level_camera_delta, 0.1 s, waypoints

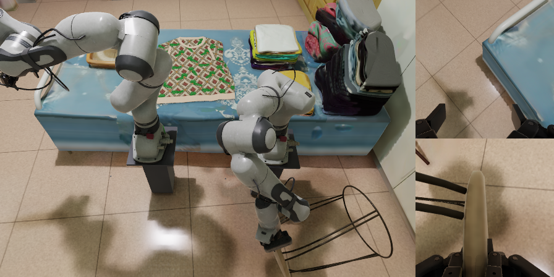R 328 1360 358, 29 91 -29, -94 22 -25, 25. L -745 790 862, -25 95 19, 61 0 80, 88. Camera 1162, 0 81 59, 100 0 0

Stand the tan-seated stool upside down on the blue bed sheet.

R535482538517496488475 L500499500500500500500
